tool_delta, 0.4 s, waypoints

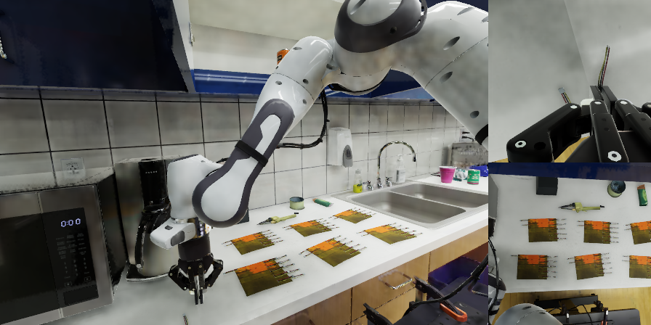R -130 384 434, 2 100 -3, 100 -2 10, 6. Camera 424, -1 13 99, 100 5 0

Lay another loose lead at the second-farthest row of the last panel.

R546527493503502561494
